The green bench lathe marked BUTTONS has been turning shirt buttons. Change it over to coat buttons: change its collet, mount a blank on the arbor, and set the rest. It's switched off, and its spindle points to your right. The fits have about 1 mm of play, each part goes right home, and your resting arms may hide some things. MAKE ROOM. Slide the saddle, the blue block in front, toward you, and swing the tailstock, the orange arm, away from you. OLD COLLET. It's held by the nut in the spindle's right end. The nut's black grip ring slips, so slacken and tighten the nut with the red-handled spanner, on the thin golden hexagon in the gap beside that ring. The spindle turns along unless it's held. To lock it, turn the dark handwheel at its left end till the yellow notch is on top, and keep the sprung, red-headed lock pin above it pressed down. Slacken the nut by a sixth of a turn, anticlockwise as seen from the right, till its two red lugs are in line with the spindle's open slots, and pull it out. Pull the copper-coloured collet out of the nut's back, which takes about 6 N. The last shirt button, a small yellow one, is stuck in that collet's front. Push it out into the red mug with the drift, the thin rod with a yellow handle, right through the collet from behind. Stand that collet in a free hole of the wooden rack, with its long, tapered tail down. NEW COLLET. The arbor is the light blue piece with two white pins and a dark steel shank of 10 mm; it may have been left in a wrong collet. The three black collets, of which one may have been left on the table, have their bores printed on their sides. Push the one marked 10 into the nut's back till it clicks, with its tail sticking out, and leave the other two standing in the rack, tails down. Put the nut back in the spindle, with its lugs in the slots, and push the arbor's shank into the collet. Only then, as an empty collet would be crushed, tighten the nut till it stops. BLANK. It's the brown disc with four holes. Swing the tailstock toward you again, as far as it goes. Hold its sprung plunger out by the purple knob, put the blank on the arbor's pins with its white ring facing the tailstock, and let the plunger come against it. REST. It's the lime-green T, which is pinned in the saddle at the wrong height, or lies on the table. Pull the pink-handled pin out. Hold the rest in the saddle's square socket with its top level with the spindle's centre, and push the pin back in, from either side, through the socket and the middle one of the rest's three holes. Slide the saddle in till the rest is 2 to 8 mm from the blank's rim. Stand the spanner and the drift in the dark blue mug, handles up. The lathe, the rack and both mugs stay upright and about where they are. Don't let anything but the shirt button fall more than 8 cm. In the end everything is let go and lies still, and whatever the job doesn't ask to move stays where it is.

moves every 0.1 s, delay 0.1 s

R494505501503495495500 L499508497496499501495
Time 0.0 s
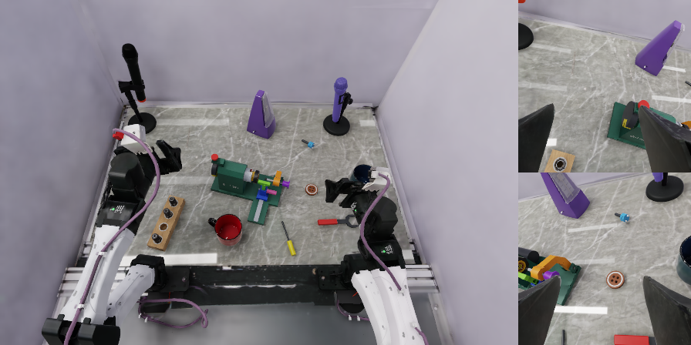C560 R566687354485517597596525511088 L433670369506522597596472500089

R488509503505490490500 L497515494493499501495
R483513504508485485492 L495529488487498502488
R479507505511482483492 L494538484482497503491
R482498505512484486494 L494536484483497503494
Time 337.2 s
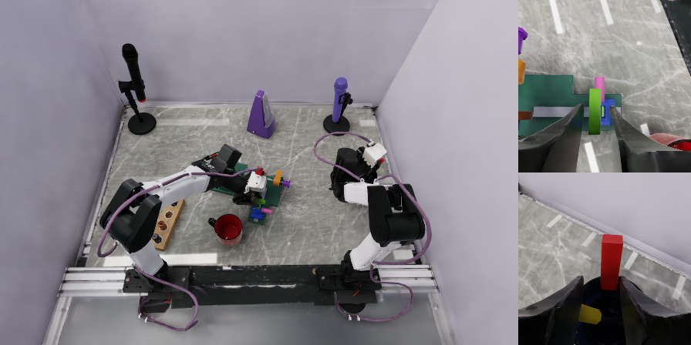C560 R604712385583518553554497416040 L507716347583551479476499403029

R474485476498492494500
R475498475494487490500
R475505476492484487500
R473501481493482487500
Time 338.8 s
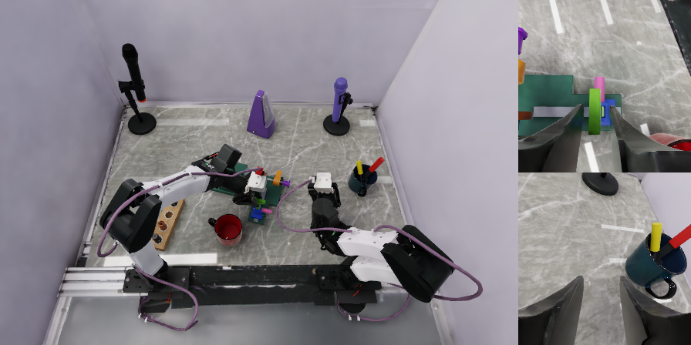C560 R562713364522513597590458485040 L507716347583551479476499403029

R469512482491476484500
R469513482491476484500
R468515482491476484500
R468515482491476484500
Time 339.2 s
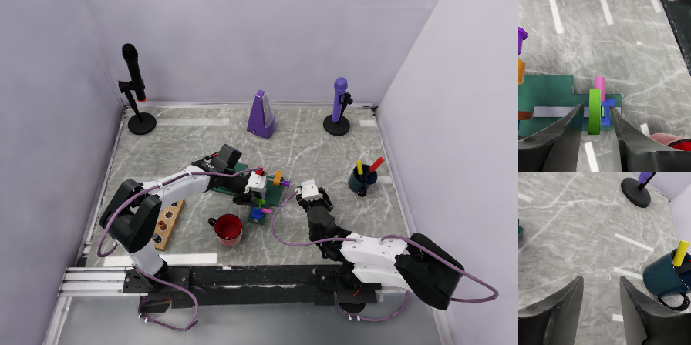C560 R551715359500518598585448509040 L507716347583551479476499403029

R468514482492476484500
R467511482492476485500
R466509483493475486500
R464506484493475487500
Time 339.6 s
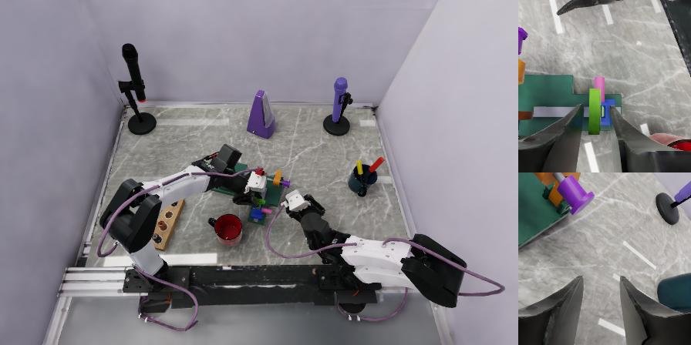C560 R542720353480528594572439534040 L507716347583551479476499403029

R461501485494475488500
R459499485494475489500
R459501484494474489500
R463504485494476489500
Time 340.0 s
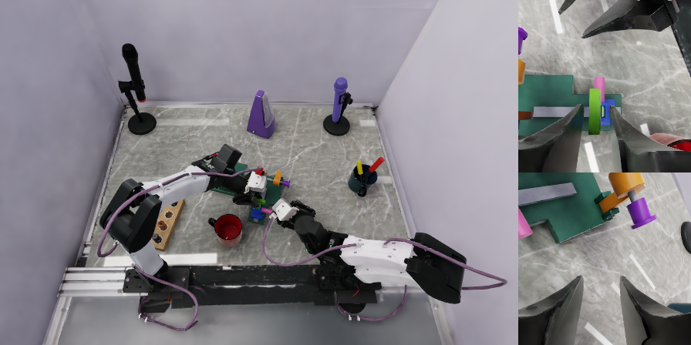C560 R531722348463538585554435553040 L507716347583551479476499403029

R467504486495478489500
R471501488496481492500
R478497493498486495500
R481496495498488496500
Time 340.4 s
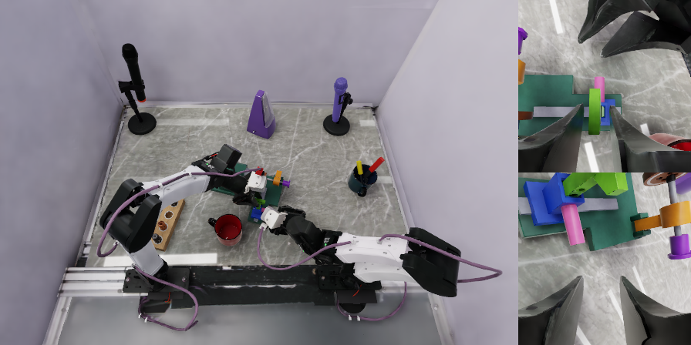C560 R523725344452548573536435567040 L507716347583551479476499403029

R482495496499490497500
R482494496499490497500
R482494496499491498500
R484494497499491498500
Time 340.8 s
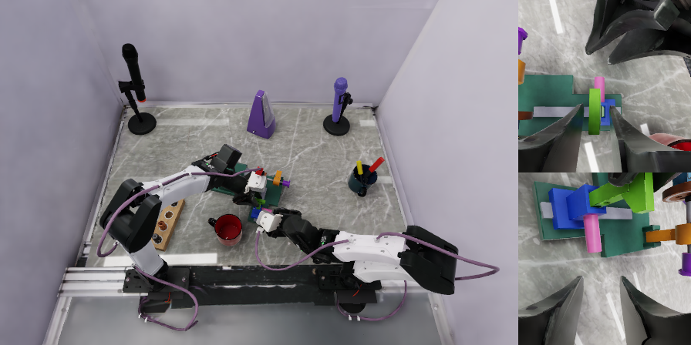C560 R520726342448552567527435571040 L507716347583551479476499403029

R484494497500491498500
R484494497500491498500
R486493498500493499500
R488491500501495500500
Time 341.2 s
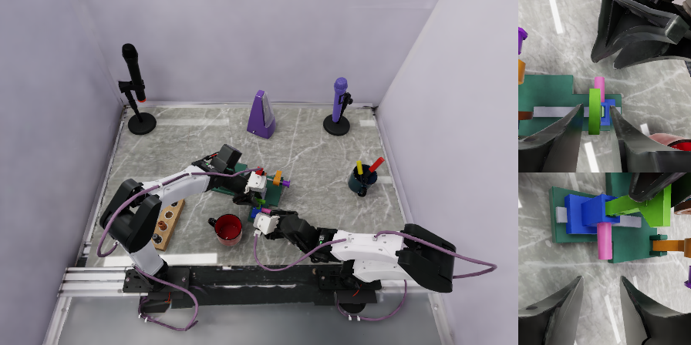C560 R518727340445555563521436574040 L507716347583551479476499403029

R490491501501497501500
R491491502501497502500
R492491502501498502500
R492490503502498502500
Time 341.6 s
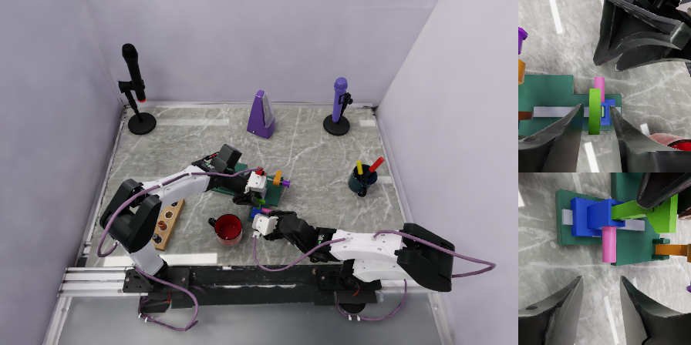C560 R517727340444556561518436575040 L507716347583551479476499403029

R494491503
R496494502
R498497501
R499498501
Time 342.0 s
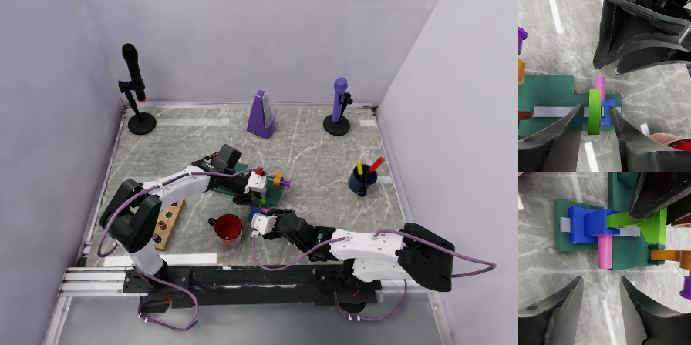C560 R515726340443555561518436574040 L507716347583551479476499403029

R499498501
R499498501
R499498501
R499498501
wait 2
R495502505
R492504509
R489506511
